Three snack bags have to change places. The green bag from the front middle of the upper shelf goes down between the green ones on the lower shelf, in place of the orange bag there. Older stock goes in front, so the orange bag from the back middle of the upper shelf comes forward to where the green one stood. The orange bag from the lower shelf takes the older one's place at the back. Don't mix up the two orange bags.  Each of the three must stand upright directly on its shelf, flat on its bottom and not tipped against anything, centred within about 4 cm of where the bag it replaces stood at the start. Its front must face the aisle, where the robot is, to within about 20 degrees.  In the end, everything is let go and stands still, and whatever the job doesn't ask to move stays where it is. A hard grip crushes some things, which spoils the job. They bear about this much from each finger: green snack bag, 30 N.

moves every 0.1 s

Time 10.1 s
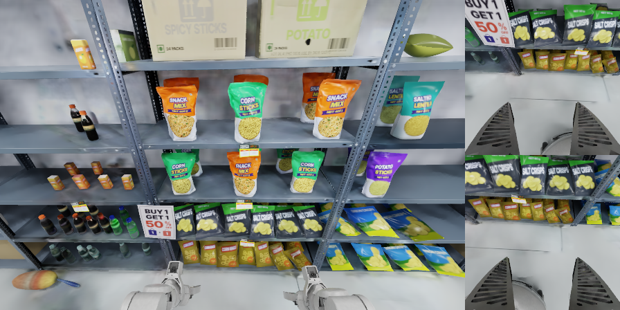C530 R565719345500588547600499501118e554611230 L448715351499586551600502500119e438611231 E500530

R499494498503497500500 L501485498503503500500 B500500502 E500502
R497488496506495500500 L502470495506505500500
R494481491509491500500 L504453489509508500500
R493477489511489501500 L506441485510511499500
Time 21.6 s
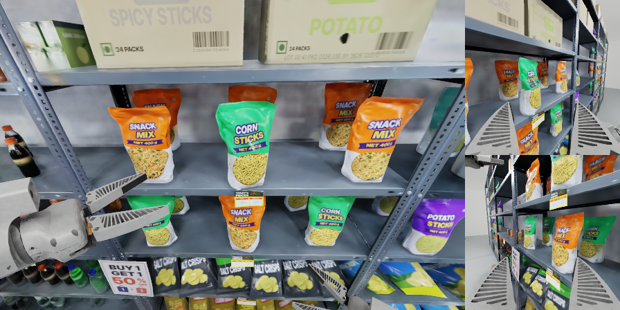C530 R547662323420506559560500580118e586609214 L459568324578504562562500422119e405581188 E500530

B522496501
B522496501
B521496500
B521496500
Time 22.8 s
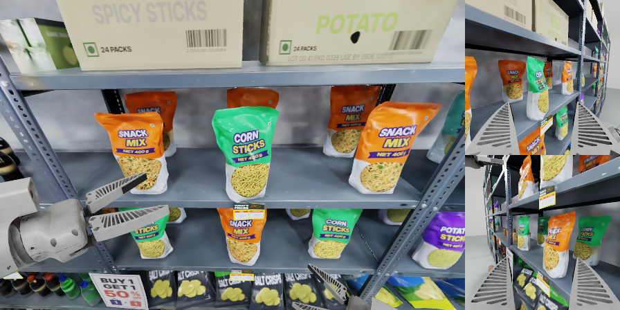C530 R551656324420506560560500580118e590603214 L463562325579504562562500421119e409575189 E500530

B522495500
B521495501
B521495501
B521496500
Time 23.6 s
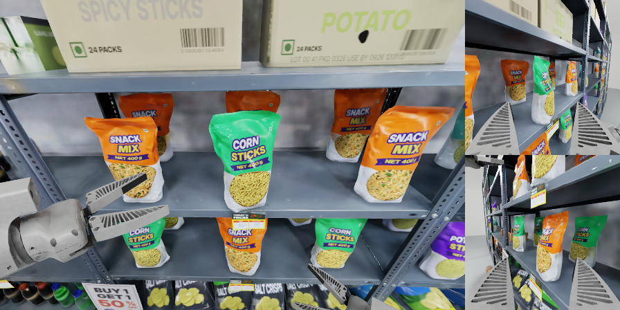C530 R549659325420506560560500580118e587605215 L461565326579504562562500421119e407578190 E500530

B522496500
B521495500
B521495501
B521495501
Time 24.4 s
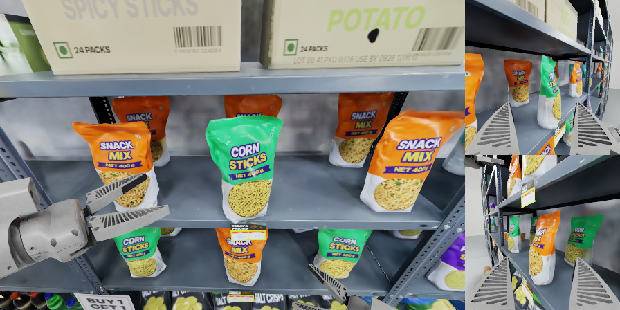C530 R548658326420506560560500580118e587605216 L460564326578504562562500421119e406577190 E500530

B512497500
B507497500
hold
hold
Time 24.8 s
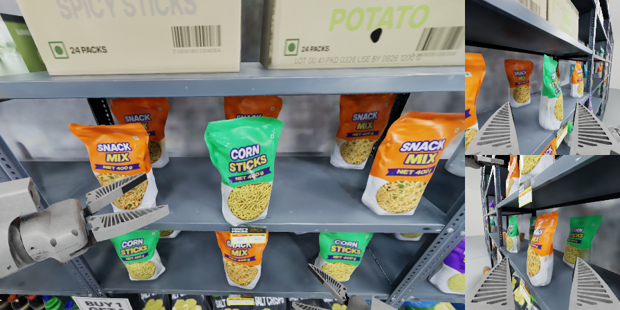C530 R548656324419506559559500581118e588603217 L460562324578504563563500422119e407575190 E500530

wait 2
R488495517502497502500 L514493511501505499500
R477490533503495504500 L529485522502510497500
R472485544504494506500 L536480529503513496500
R472484545504494506500e497510549 L535479530504513496500
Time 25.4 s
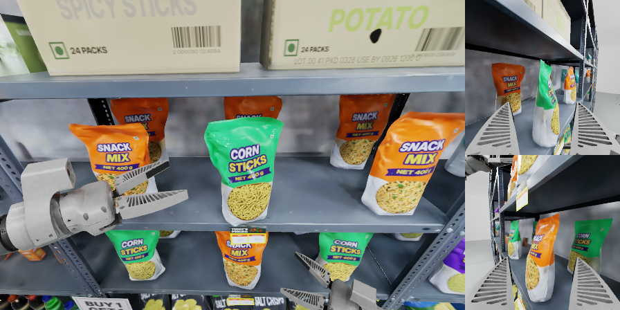C530 R538654335415499553553501585118e585607228 L471558332586499551551499414119e398578205 E500530

R472483547504494505500e497507553 L534478531504512496500
R477483548505494504500 L534476531504512496500
R486487531503496503500 L519482519504507498500
R494491515e498500514 L503489508503502500500
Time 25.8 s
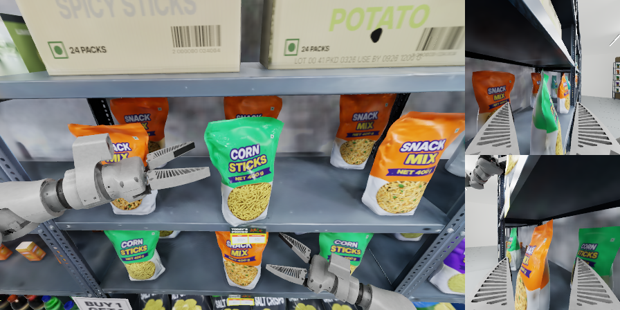C530 R530649348412493547547500588118e582609244 L482552341591493540540500408119e391579225 E500530

R499497503 L499496501
R501498502
R501498502 L501499498
L501499498
L501499498
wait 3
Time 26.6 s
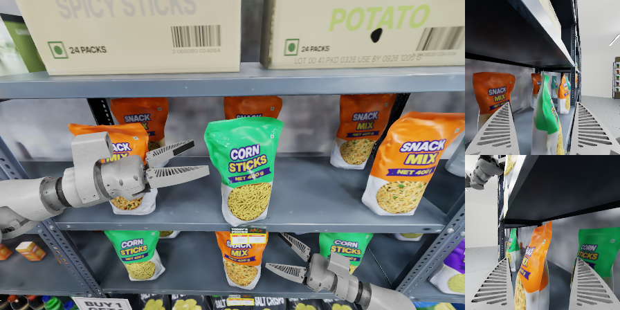C530 R530649348412493547547500588118e582609245 L481551342592493540540500408119e391579227 E500530

hold
R487500507 L513499505
R474500514 L527499511500499499500
R467499517501500500500 L532498514
R467498518 L531498514501498500500
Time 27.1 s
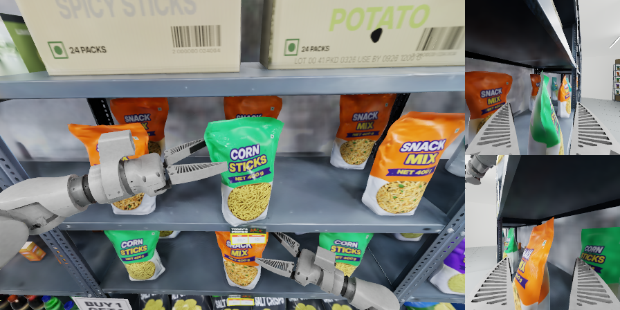C530 R521649354412493547547500588118e579609248 L492551345591492540540499408119e391581232 E500530

R467499519e493501511 L530498515502497501500
R467499519e493500512 L530498515501497501500
R473497521 L530498515
R469497520 L531497515
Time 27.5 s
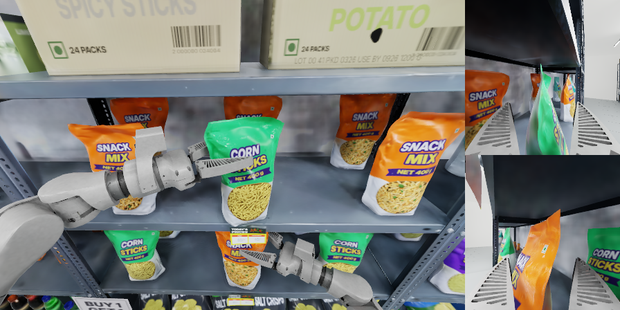C530 R508649361412493547548499588118e575610252 L505552351591492542542499409119e393583240 E500530

R474498508500500500494 L520496510502498500495
R481498498500500500494 L508496506502498500495e505506507
R485501491500500500488 L505499503501499500492
R485503489500500500488 L505500503500499501492
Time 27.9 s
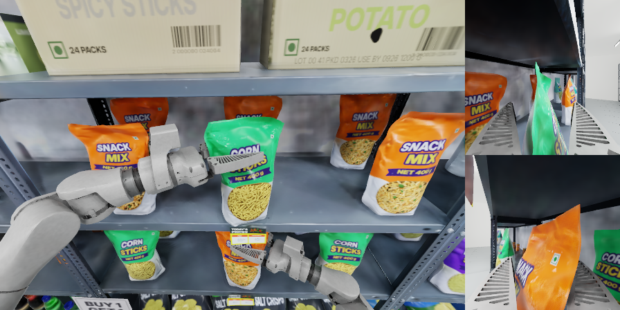C530 R501648362413493548548499588105e573610252 L510551352590491542543500409108e394585245 E500530

R485502489500500500488 L505500503500499501492
R484502488499499500488 L505500502500499501492
R490502491499499499488 L503500502500499500492
R495503494499499499488 L500501502501499500492
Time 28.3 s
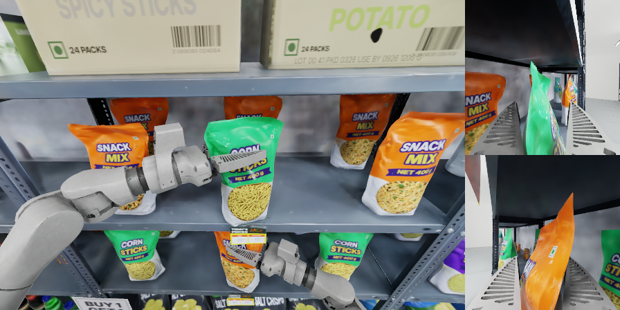C530 R497648359413493548548499588086e573610249 L512550353590491543543500410094e395585246 E500530

R499503496500500500488 L499501502501499500492
R499502497500500500488 L499501502500500500492
R498502497500499500488 L499501501500500501492
R498502497499499500488 L499501501500500501492
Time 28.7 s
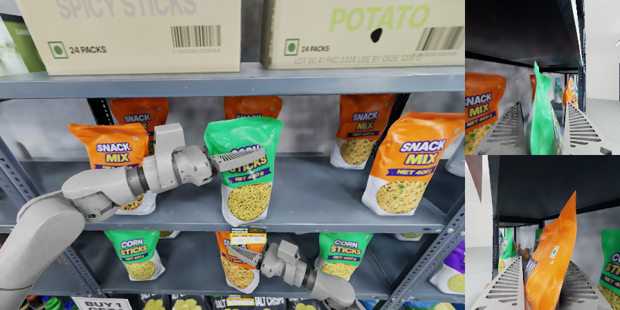C530 R497648359413493548548499588070e572610249 L512551353590491543543500410081e395586246 E500530

R499501498500500500488 L499501501500500500492
R499501498500500500488 L499500501500500500492
R500501498500500500488 L500500500500500500492
R500501499500500500488 L500500500500500500492
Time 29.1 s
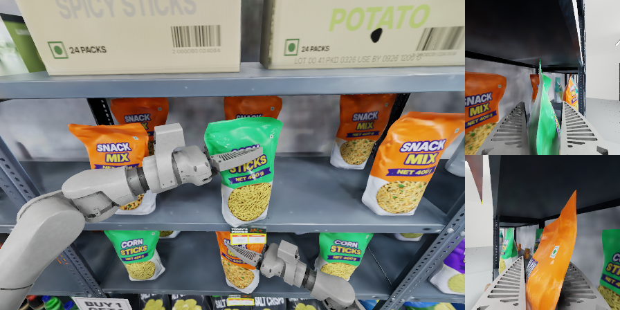C530 R497648358412493548548499588065e572610249 L512551353590491543543500410067e395586246 E500530

R500501499500500500494 L500500500500500500492
R500500499500500500494 L500500500500500500492
R500500499500500500494 L500500500500500500492
R499501499500500500504 L500500500500500500494
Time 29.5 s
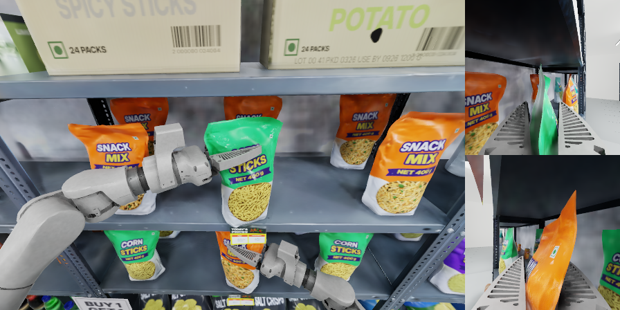C530 R497648358413493548548499588065e572610249 L512551353590491543543500410057e395586246 E500530

R500501500
hold
hold
hold
L500499499500500500495
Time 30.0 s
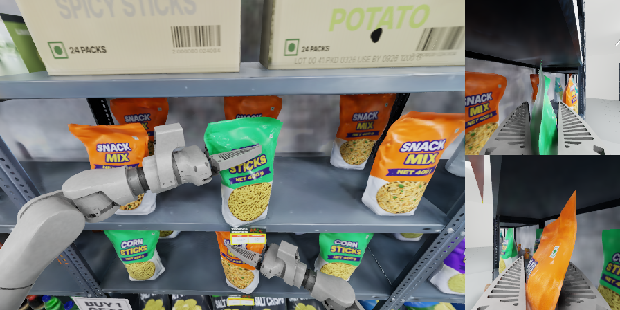C530 R497649358413493548548499588065e572610249 L512551353590491543543500410054e395586246 E500530

L500500499500500500495
L500500499500500500492
L500499499500500500492
L500499499500500500492
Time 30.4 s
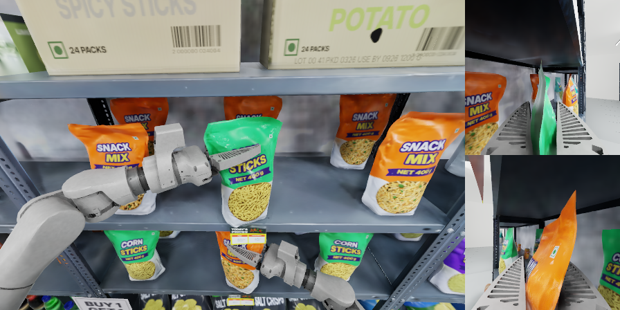C530 R497649358413493548548499588065e572610249 L512551353590492543543500410049e395586246 E500530

L500499500500500500492
L500499500500500500495
L500499500500500500495
R500496500 L500497500500500500506
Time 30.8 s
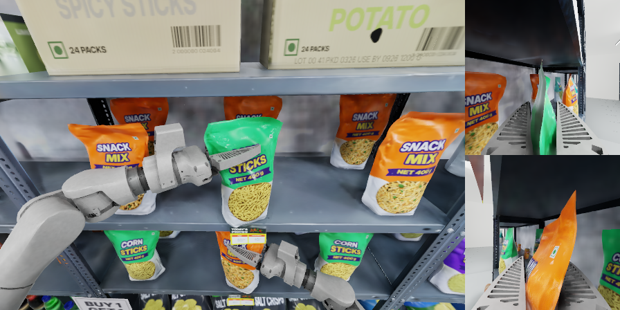C530 R497648358412493548548499588065e572610248 L512551353590492543543500410048e395585246 E500530

R500493500 L500494500
R500491499 L500491499
R501490500502500502500 L499490499
R502490501503500504500e490500507 L499490500
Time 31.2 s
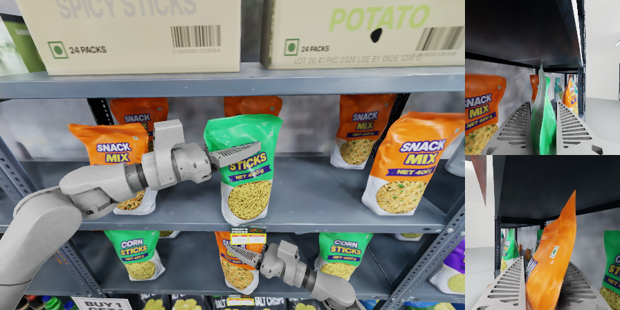C530 R497647357412492547547500588065e573610247 L512549353590492543543500410048e395585247 E500530

R502488503504501505500 L500491500
R501486504504501506500 L500490499
R501487504504500506500 L500490499
R502487505504501505500 L500490500
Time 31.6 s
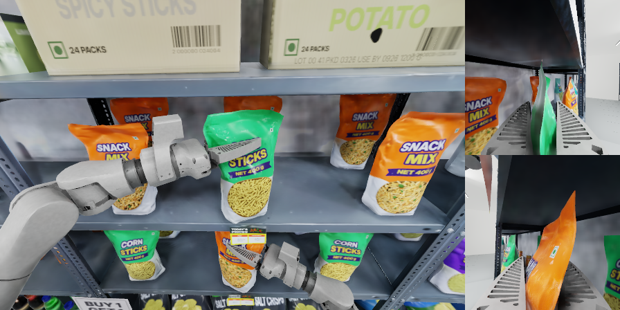C530 R497645357413484547547500588065e568610252 L512546353590492543543500410048e394585248 E500530

R501487505504501505500 L500490500
R501490503503501504500 L500493500
R501492504502501502500 L500495499
R502493504 L500497499
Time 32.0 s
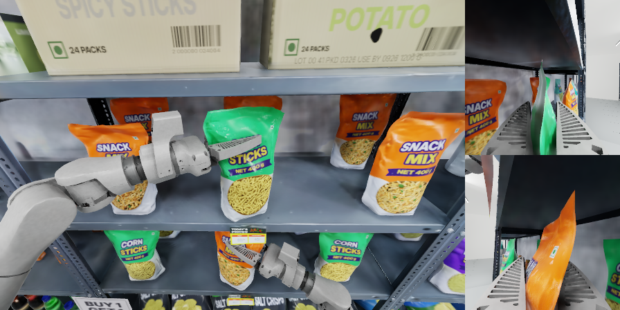C530 R496643357414481547547500588065e564610255 L512545353590492543543500410048e394584249 E500530

R502494503 L499497499
R502494503 L499497500
R502495503 L500498500
R502496502
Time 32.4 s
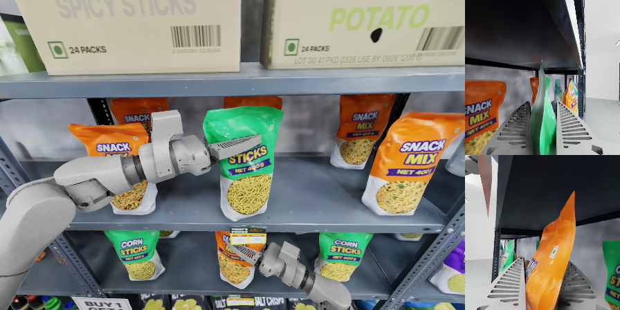C530 R497642358414480547548500588065e564610255 L512544353590492543543500410048e394584249 E500530

R501497501
hold
hold
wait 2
R509501498 L493500493500499500500
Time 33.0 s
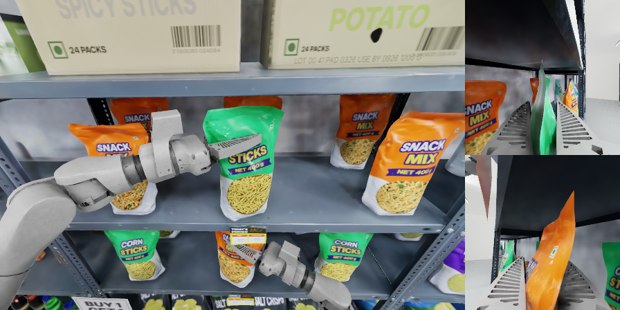C530 R497642358414479547548499588065e565610255 L511544353590492543543500410048e394584248 E500530

R517500495 L486500486
R526501491 L479502477500498500500
R532502488 L475503471499497500500
R536503487 L473505468499497500500
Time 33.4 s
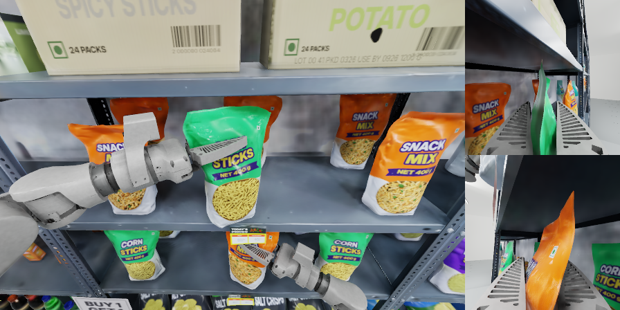C530 R507641356414479547548499588065e569610253 L503542347588491546547502412048e393584237 E500530

R536503487 L473507467498498500500
R534502480500501499500e528498479 L472506468498498500500
R532501474500503499500e531497466 L472505468498497500500
R531502464500506498500 L472505469498497500500
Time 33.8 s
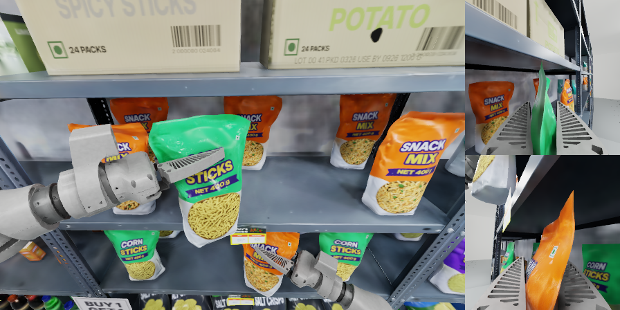C530 R522640349416479550552499586065e579609244 L490543333586492550551502414048e397583214 E500530

R528500459499508499500 L472505469498497499500
R524501453499508500500 L471504469499497499500
R524501452499508500500 L471504469499497500500
R525500453499508500500 L471504470499497500500
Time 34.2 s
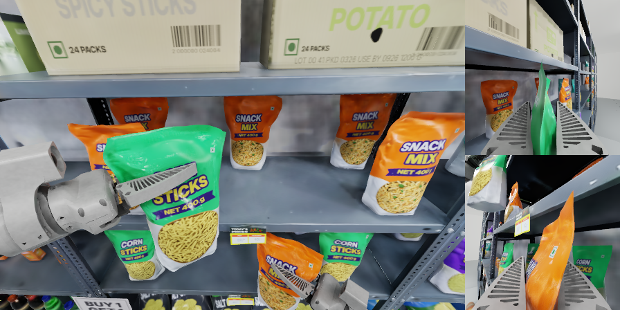C530 R533639333423479560562498579065e586606224 L478544321584492554554502416048e406580195 E500530

R525500454499508500500 L471503470499497499500
R524500455499508500500 L473516474499496499500
R525499455499509500500 L475529478499495499500
R525492457499508499500 L480544488499494499500
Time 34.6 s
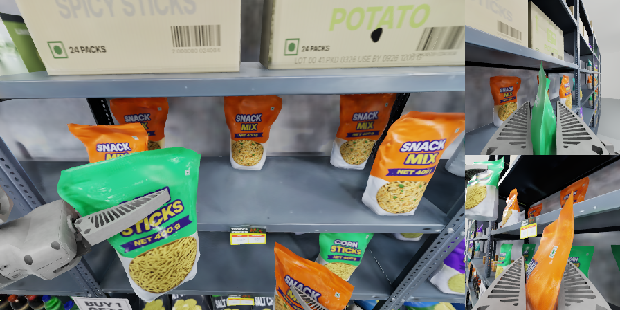C530 R544637318431479569571498571065e589599207 L468551311581492558558502419048e419577181 E500530

R524486459498507499500 L487552495499495499500e526489476
R515464473498501499500e515465456 L490554497499495499500e517487481
R506446485497496498500e527455460 L491558495498495500500
R501438493496494499500 L491557495499495499500
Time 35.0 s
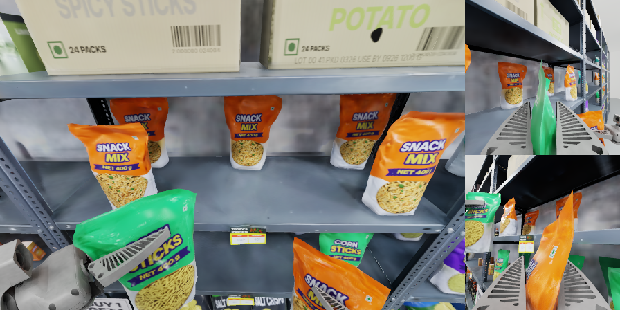C530 R552619312432481571572498569065e597584193 L465573310577491563564501423048e428576176 E500530

R497439491496492498500 L490555496500495499500e508499495
R498438493496492498500 L490555497500495499500e499497498
R498439494495493498500 L491558496499495500500
R497441493495493499500 L491558497499495500500
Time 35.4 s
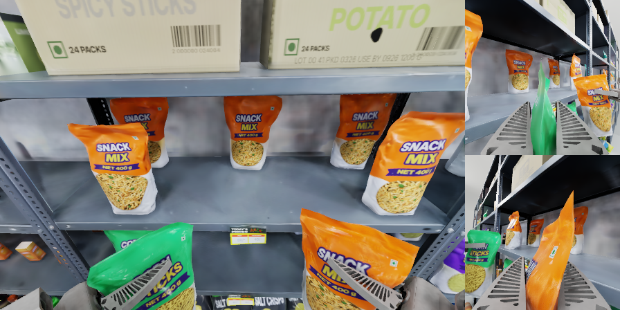C530 R554595312426485566567496574065e612564188 L462593310573490568568500427048e430577176 E500530

R497443492495493499500e518445491 L492555498500495500500e498510508
R498443493495492498500e510450490 L492554498500495500500e491509511
R500442494495493498500 L492557496500496501500
R501443495495494498500 L492557498500496500500
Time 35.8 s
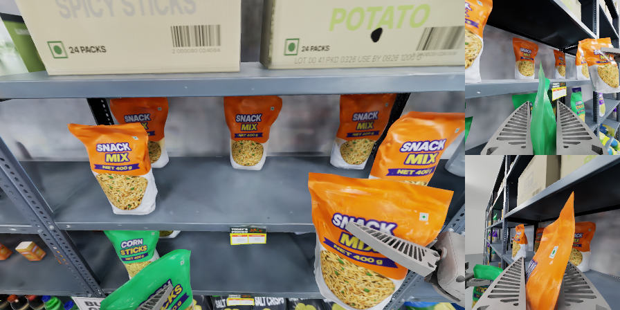C530 R555565312419489558559497581065e618543186 L458618308567490573574500432048e430583181 E500530

R502444495495494498500 L493555499500496499500e494519522
R502455496496495499500e498475493 L495545499500496500500e487513520
R502466497497496499500e497486494 L494535499500497501500
R502483498 L496517500
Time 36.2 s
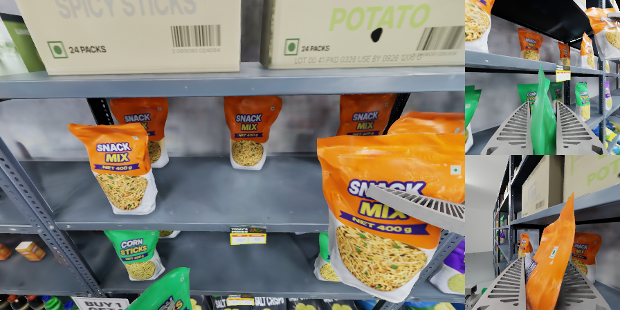C530 R556547312415493553553499585065e619533184 L455634308563490577577500436048e428589188 E500530

R501497498 L500505500e495502504
R500502498 Le495499501
hold
hold
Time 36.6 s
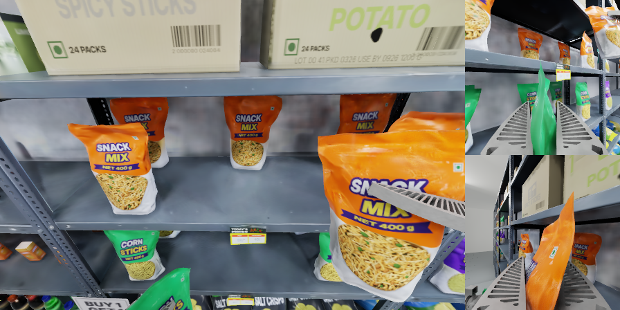C530 R556546311415493553553499585065e618532184 L456635308564490577577501436048e426590190 E500530

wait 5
L506500509500502500500
L511500517500505500500
L519500529500508500500e474508528
L523501538501510500500e468509539
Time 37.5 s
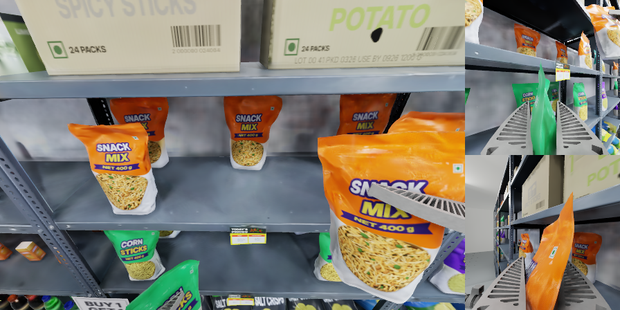C530 R556547311415493553553499585065e618532184 L462636316569490572572499431048e422592196 E500530

L522501540501511501500
L520499543501511501500
L523499543501511501500e479510553
L524499542501511501500e479507558
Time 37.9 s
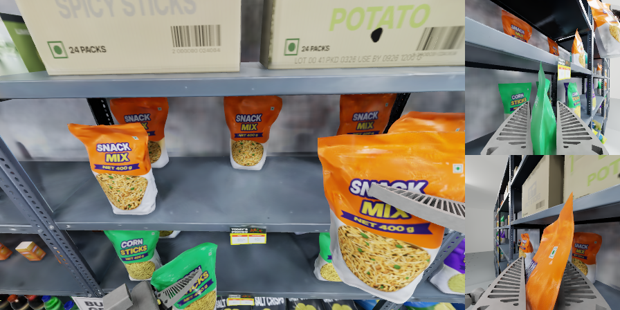C530 R556547311415493553553499585065e618532184 L471637331579490560560498420048e413597215 E500530

L520499543501510501500
L520498545502510501500
L526497539502509500500e496503557
L530496534502507500500e497500550
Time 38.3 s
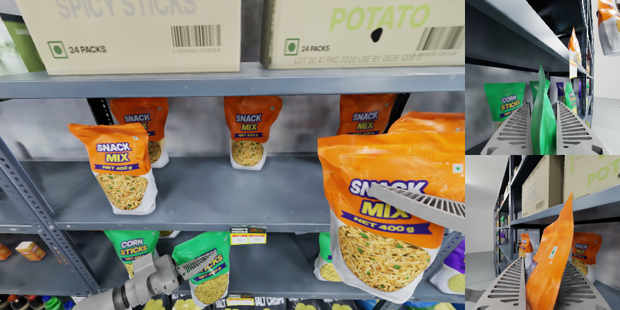C530 R556547311415493553553499585065e618532184 L482638345587489549549498413048e411600236 E500530

L531495525502503501500
L534493518
L541496509
L542497509
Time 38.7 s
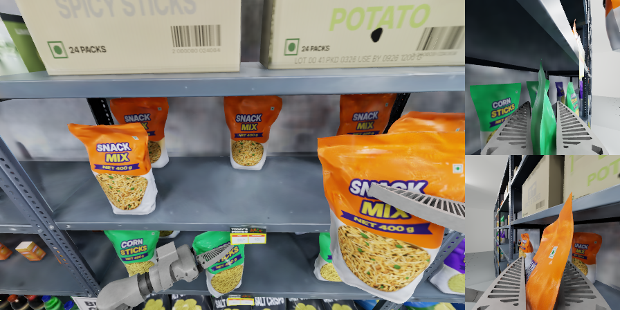C530 R556547311415493553553499585065e618532184 L494638351587490548548499412048e413601243 E500530

L542496510e510505509
L542496510e511505510
L527501507
L513504504
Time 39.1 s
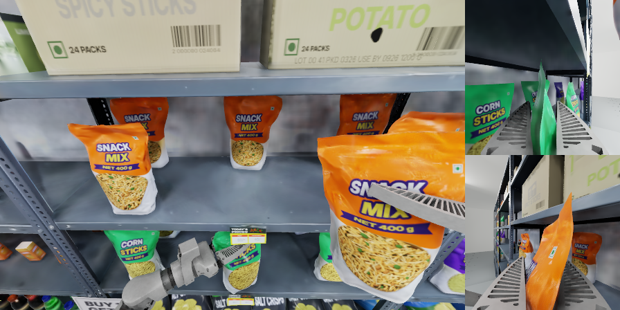C530 R556547311415493553553499585065e618532184 L509638355587489548548499412048e418603246 E500530

L505508502
L503509500
L503507500
L503505500
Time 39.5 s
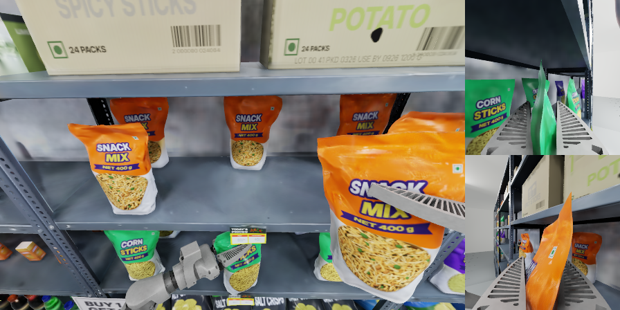C530 R556547311415493553553499585065e618532184 L509643355587489548548498412048e420604249 E500530

L503501500
L502499499
L502498499
L502498498
L502498499
L502498499
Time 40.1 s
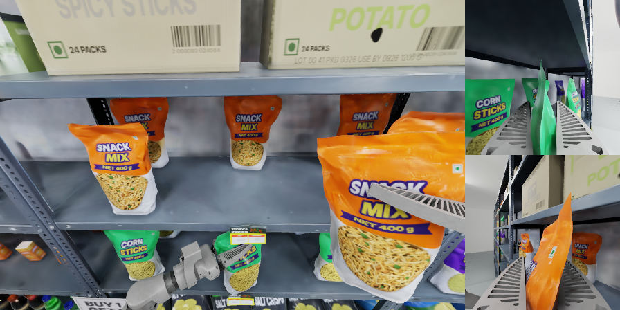C530 R556547311415493553553499585064e618532184 L509643356587489548548499412048e421604250 E500530

L502498499
hold
hold
hold
L500499499500500500516
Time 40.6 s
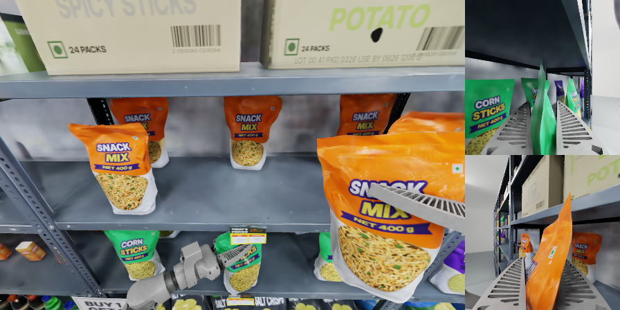C530 R556547311415493553553499585064e618532184 L510643355587489548548499412050e421604250 E500530

L500499500500500500516
L500501500500500500510
L499502499
hold
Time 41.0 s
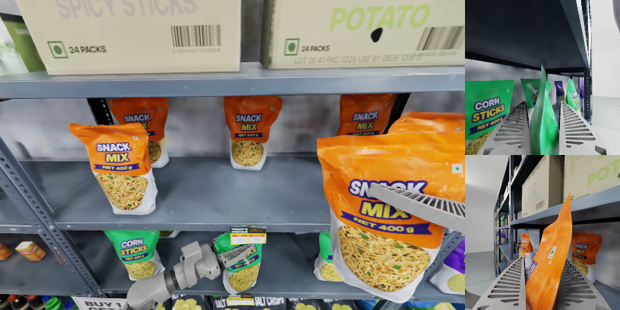C530 R556547311415493553553499585064e618532184 L510643355587489547548500412062e421604250 E500530

hold
hold
L500501500499500500522
L500500500500500500522
L499499500500500500513
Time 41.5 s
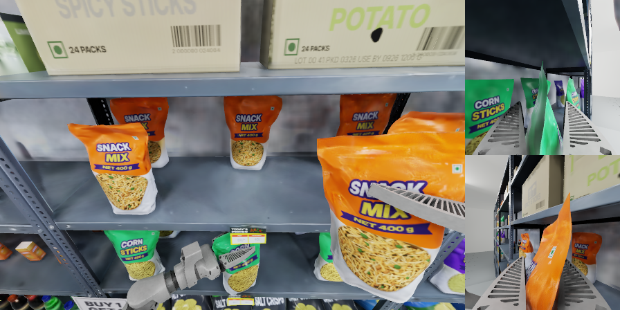C530 R556547311415493553553499585064e618532184 L510643355587489547548499412081e421604250 E500530

hold
hold
hold
hold
L496499497500500500513
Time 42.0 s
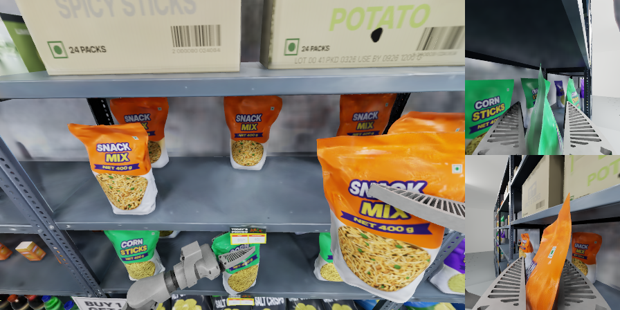C530 R556547311415493553553499585064e618532184 L510643355587489547548499412086e421604250 E500530

L491499495500500500513
L480503489500499501522
L471506486500498502516
L464511481499498503514
